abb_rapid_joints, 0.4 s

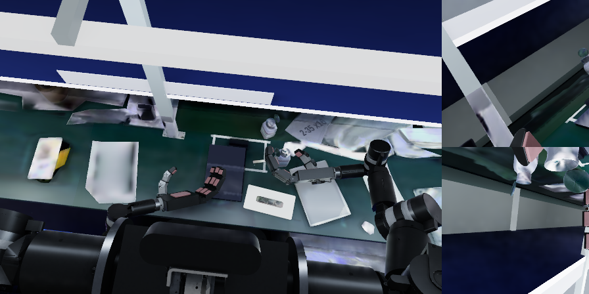R joints 145 -70 -145 -18 -40 -105 -35, 499 -268 142, 33 61 -72, 8 75 66, 94, tips -33 88 164, 14 187 209, 10 214 185, 11 232 155. L joints 95 102 78 65 -63 -63 52, 389 143 112, 73 7 -68, -38 87 -32, 118, tips -31 -93 163, 56 -218 211, 50 -244 186, 47 -260 152. Camera 22 -24 1405, 34 2 -94, 11 -99 2
T_ROB_R: MoveAbsJ [144.9,-70.3,-145.1,-17.5,-40.5,-104.8,-34.6], vmax, fine, tool0;
T_ROB_R: g_MoveTo 94.2;
T_ROB_R: Set_thumb [-32.6,88.0,163.6];
T_ROB_R: Set_index [14.4,187.3,208.7];
T_ROB_R: Set_middle [10.4,213.6,185.1];
T_ROB_R: Set_ring [10.9,232.3,154.7];
T_ROB_L: MoveAbsJ [95.4,102.3,78.1,65.2,-63.4,-62.6,52.5], vmax, fine, tool0;
T_ROB_L: g_MoveTo 117.6;
T_ROB_L: Set_thumb [-31.4,-92.6,163.5];
T_ROB_L: Set_index [56.4,-217.5,211.0];
T_ROB_L: Set_middle [50.1,-243.7,185.6];
T_ROB_L: Set_ring [47.0,-260.3,152.4];

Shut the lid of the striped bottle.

T_ROB_R: MoveAbsJ [148.6,-78.0,-153.8,-1.0,-35.2,-109.8,-41.3], vmax, fine, tool0;
T_ROB_R: g_MoveTo 80.0;
T_ROB_R: Set_thumb [-30.9,89.1,162.8];
T_ROB_R: Set_index [-5.3,172.8,196.4];
T_ROB_R: Set_middle [-9.6,197.2,172.4];
T_ROB_R: Set_ring [-7.9,216.5,143.6];
T_ROB_L: g_MoveTo 117.5;
T_ROB_L: Set_index [56.1,-217.4,211.0];
T_ROB_L: Set_ring [47.1,-260.3,152.4];
